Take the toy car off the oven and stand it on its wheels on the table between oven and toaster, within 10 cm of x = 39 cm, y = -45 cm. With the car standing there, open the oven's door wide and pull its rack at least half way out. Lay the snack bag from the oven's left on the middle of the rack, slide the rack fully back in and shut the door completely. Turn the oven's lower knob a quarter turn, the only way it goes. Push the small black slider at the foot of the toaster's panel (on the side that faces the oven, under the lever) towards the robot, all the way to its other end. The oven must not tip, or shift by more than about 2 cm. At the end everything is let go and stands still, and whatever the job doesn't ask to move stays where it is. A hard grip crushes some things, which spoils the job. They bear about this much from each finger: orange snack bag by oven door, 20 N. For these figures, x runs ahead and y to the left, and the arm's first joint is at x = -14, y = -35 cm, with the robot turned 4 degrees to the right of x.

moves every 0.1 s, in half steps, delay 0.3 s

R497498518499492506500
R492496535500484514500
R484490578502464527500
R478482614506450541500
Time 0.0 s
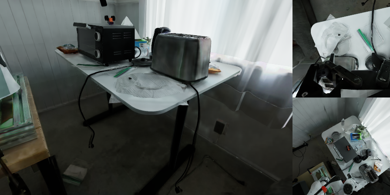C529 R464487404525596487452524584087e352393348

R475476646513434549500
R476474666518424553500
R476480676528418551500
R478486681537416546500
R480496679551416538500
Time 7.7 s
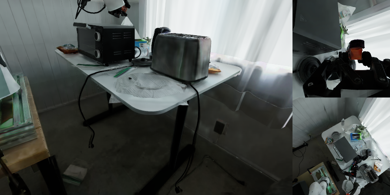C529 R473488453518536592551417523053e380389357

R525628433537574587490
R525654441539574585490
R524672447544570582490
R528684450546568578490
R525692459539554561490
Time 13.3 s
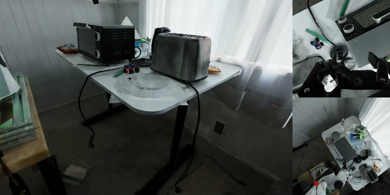C529 R439482446519595524453487587069e346395346

R386554610456372511491
R385558614459370516485
R385560614461370518492
R385560614464370523485
R385560614466370525492
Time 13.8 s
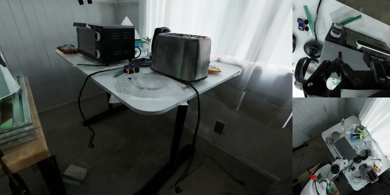C529 R423484461513598513408507538053e356391351

R392558605471380528488
R400554596473390528494
R420548572478414525493
R433540554480432521500
R451532529483456518500
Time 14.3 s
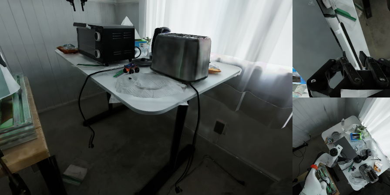C529 R404491482501600502410502456032e372389369

R462526512486472514500
R468522499486484512500
R471520493486488510500
R469520491486490510500
R469520491486490510500
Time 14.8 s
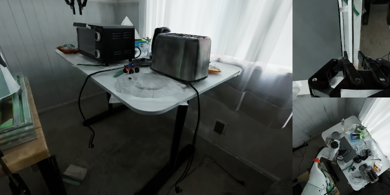C529 R399494490496600499423497436030e378391379

R475518494488492510500
R482514497493494507500
R492508501497498506500
hold
hold
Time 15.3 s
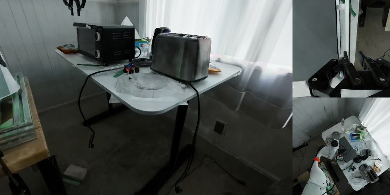C529 R396496489494600493427491433030e380392381

R498494498
R496494497
R494496497
R497498495
R499498496
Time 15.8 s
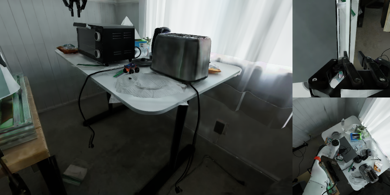C529 R396497489493599493427489432030e381392382

R499498494
R501498494
R501498494
R501500494
R501502494
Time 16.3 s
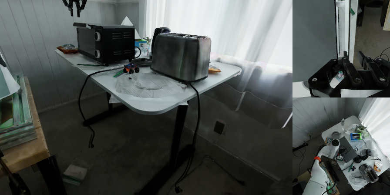C529 R395496489492599493427489433030e380392382

R501502496
hold
hold
hold
hold
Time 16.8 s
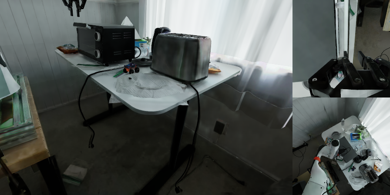C529 R396496489492599493427489433030e380392382

R502520502
R501538504
R503566507500502500494
R504586513500502500494
R486582498510502489495
R467568481520502479500
R448552459525502468500
R433538439529502460500
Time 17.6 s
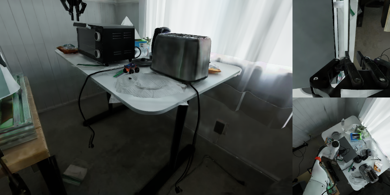C529 R395505488492599494427490433024e379392381

R448516445523502467500
R450516442526502466500
R456520445530502464500
R470518459525502470500
R460528455525502470500
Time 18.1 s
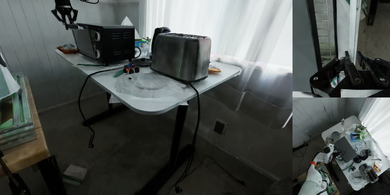C529 R386513482505600507427508433023e374390375

R458534455530502466500
R468526469524502473500
R467538466527502472500
R468542471531502468500
R478532482526502476500
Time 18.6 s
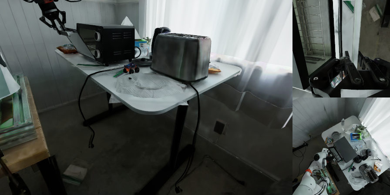C529 R377520472525594522431533436023e364390366

R473544480528502474500
R473548482531502470500
R479538493528500476500
R480552489531500470500e322580498
R483556491532498466500e294616482
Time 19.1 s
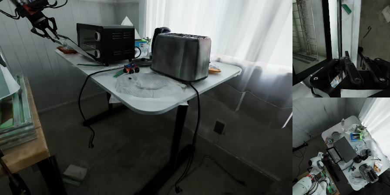C529 R371528466539586534437552442023e350393364

R486548498529498472500
R489546504527498472500
R492542511526496474500
R492542515524496477500
R487538520521496483500
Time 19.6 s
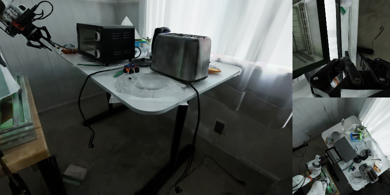C529 R368538461551574543445567450023e328403364

R484532524518496489500
R482528525515498492500
R478528525513498496500e458560497
R474528522510498498500
R475530520510498498500
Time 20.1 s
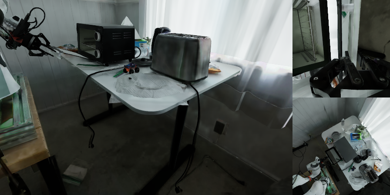C529 R369544460561560552456580458023e308422357

R473530520510498498500
R475528520510498498500
R475522520508498499500
R477516521506498501500
R475514518
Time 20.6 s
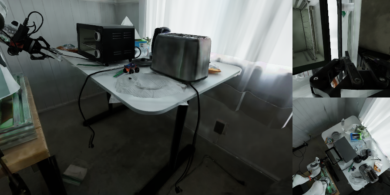C529 R369547460563556554460583462023e303430354

R475512518
R475512518
R477512515
R484508510
R491506505
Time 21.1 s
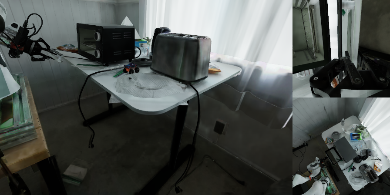C529 R368548461563554556461584463023e301433354

hold
hold
hold
hold
hold
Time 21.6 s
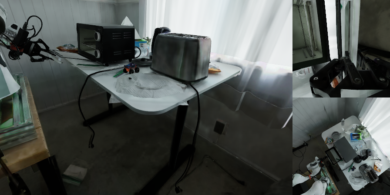C529 R366549462562554556459584464023e301434355

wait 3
R488492486
R475486476
R451468454
R428454432500502502500
R446412441495510507500
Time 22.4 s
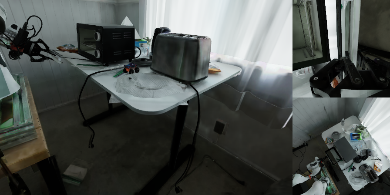C529 R365549462563554557461584464023e303431353

R477378452488520512500
R546402481481520515500
R601450500473520516500
R640500522474514512500
R651516546480506509500
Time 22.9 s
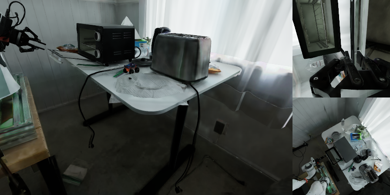C529 R357531462565547560462588472023e313417347

R648526564485500508500
R648522578491496505500e392630647
R636528578496496499500
R623542570496496497500
R593548553497496493500
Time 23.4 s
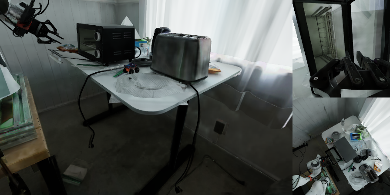C529 R385527471565558549452582467023e316416365

R579544541498494486500e417742580
R562526528501494480500e445682544
R529514519501492484500
R500500514501490494500
R483494516500490500500
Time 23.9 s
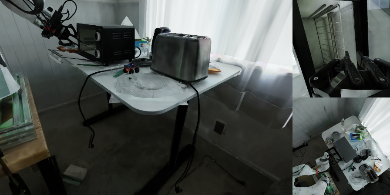C529 R404534479566559546450580467023e302442386

R480494513502492502500
R480494511501492504500
R483494507502494502500
R491494503
R496494497
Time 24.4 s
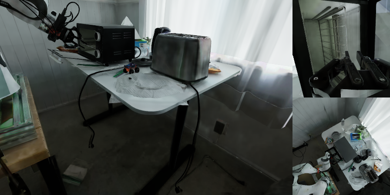C529 R405535481566557548454582466023e299453388

R501496496
R503498494
R503500496
hold
hold
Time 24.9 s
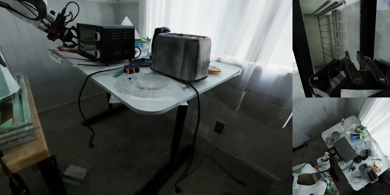C529 R404534482565557550455582465023e299454387

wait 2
R513506510
R525510520
R536516528e518518551
R547522534e524518567
R538526528496500501476
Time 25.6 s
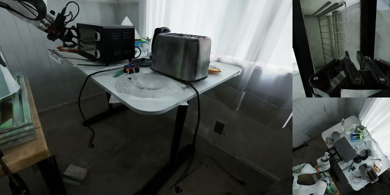C529 R404534482565557550455582466023e299455388

R523526520495500503476
R510520514495500503479
R500516510498500502489
R504510513
R504510513
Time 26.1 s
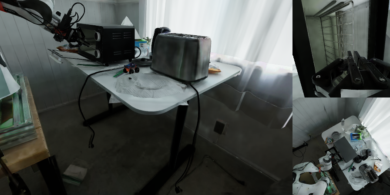C529 R410535485566557550455582466006e300457393

R504510513
R504510513
R504510513
R504510513
R504510513
R504510513
R504510513
R504510513
R504510513
R504510513
R504510513
R504510513
R504510513
R504510513
R504510513
R504510513
R504510513
R504510513
R504510513498500500518
R504510513498500500518
R504510513498500500518
R504510513500502500513
R505510509500502500505
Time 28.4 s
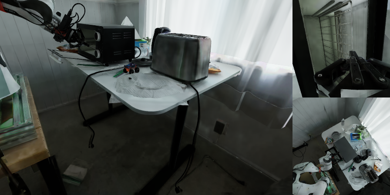C529 R409535485565557550455582465006e301457394

R505510505
R504506503
hold
hold
hold
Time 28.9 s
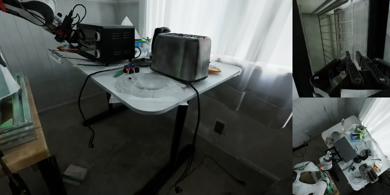C529 R410537486565557550455582465020e301457395

hold
hold
hold
hold
hold
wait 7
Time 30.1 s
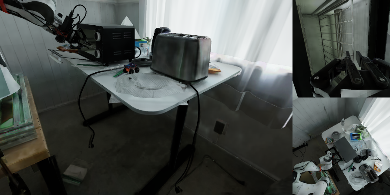C529 R410537486566557550455582466020e301457395

hold
R501500496
R501500496
hold
hold
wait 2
